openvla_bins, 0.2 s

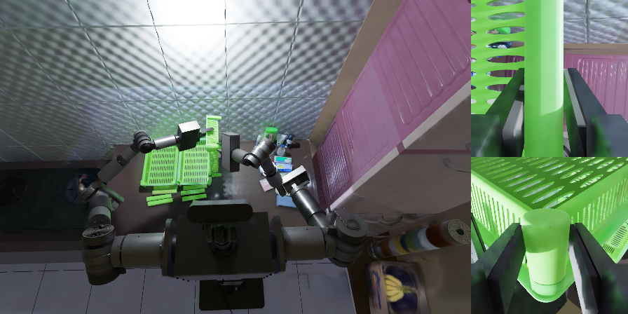R -73 -45 1168, -45 -21 87, -1 97 23, 23. L -115 -122 1212, 86 -27 44, 26 -52 -82, 15. Camera 1419, 0 -46 -89

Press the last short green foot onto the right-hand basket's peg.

127 128 128 128 127 127 127 128 128 128 128 128 128 0
